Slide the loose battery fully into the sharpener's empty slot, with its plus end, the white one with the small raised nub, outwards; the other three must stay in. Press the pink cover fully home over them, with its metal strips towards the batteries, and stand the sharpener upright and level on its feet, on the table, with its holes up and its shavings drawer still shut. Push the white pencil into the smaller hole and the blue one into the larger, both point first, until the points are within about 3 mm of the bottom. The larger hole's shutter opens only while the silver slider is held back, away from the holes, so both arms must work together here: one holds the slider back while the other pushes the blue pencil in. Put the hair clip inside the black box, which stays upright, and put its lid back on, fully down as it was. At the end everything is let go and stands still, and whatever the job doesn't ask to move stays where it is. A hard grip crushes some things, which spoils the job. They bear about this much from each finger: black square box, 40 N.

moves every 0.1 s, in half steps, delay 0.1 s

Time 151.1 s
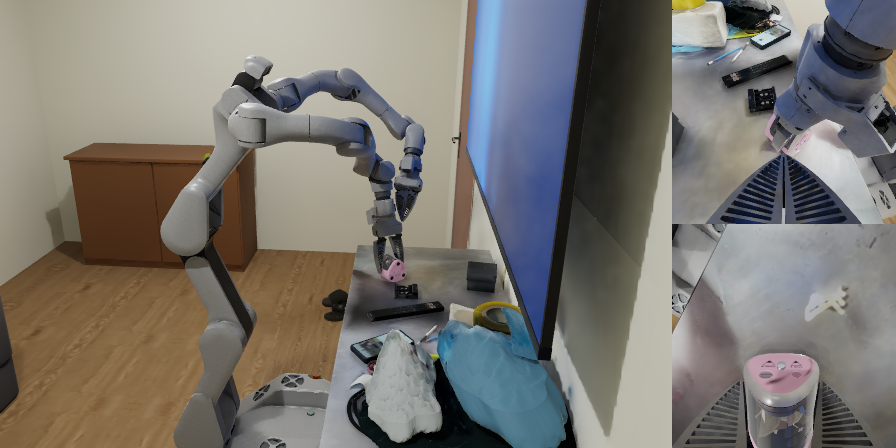C520 R546716724512597478587501550076e509599675 L557680750482574435404499527000e510562816 E500530

R500500500500500500494
R500500500500500500504
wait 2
R500478500506504503500
R502454500513510505500
R510458499523518508500
R512474495527522509500
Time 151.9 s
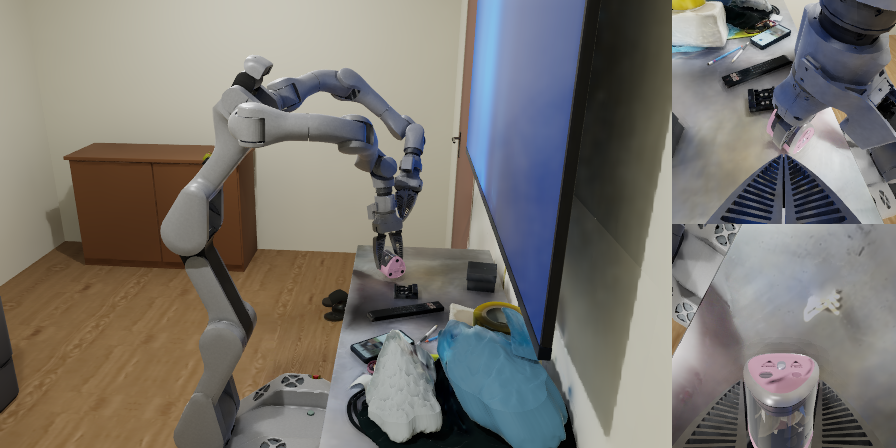C520 R545712725508598483589501546076e511597669 L557680750482574435404499527000e510562816 E500530

R509484493529524511500
R504488498530524513500
R504490496530524513500
R504490496530524513500
R504492498529522509500
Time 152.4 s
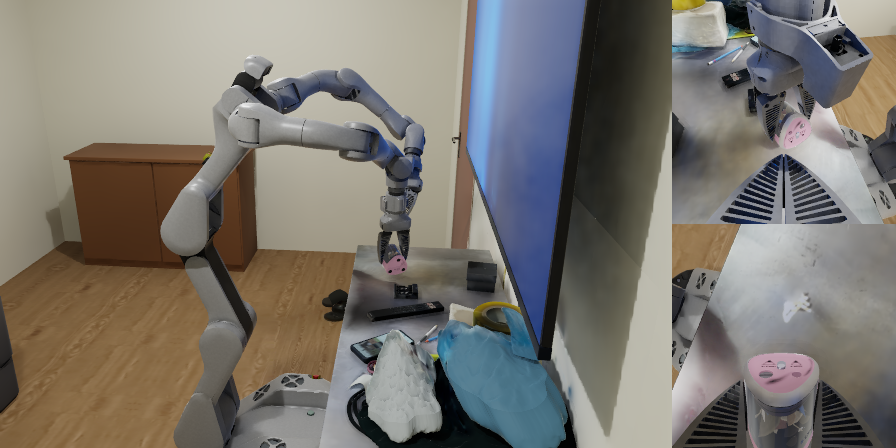C520 R547707725498600508596500528076e510599650 L557680750482574435404499527000e510562816 E500530

R504496498531522505500
R502498498533524505500
R502498496533524505500
R502498496533524505500
R502500496531522505500
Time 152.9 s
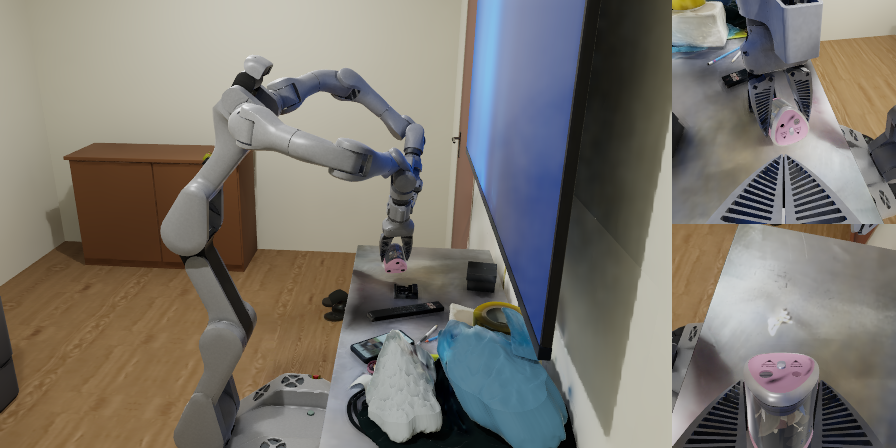C520 R549706725498594535600498509076e502607631 L557680750482574435404499527000e510562816 E500530

R503502494530522503500
R504500496532524503500
R502502496532524501500
R504502496532522497500
R502502496532522495500
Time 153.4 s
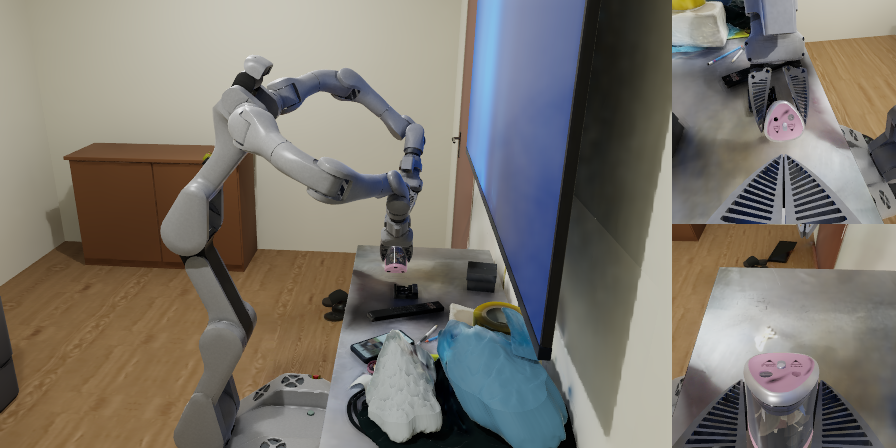C520 R550705724507581558599499489076e488615616 L557680750482574435404499527000e510562816 E500530

R504502496532524495500
R502504496532524497500
R502502496532522497500
R504504496531522493500
R507506493531524489500
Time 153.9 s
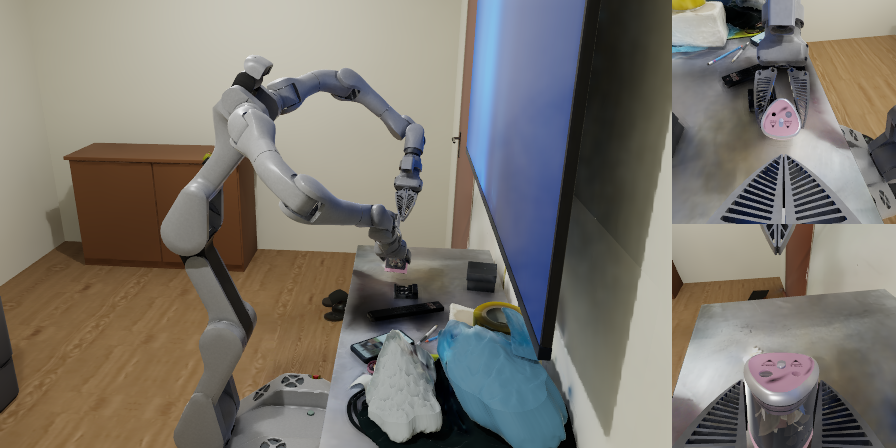C520 R551706724524563574595499470076e471623608 L557680750482574435404499527000e510562816 E500530

R503508494529522489500
R503508494525520489500
R504504498517514492500
R504502498517512492500
R508500497519514490500
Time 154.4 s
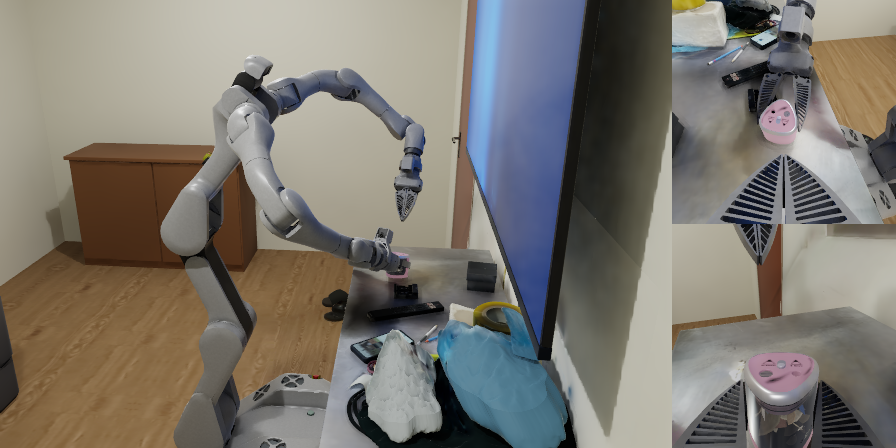C520 R552708722541544580589499455075e458630606 L557680750482574435404499527000e510562816 E500530

R506502499519514490500
R502500502512510495500
R502498502508506495500
R506496501506504495500
R508498501506504497500
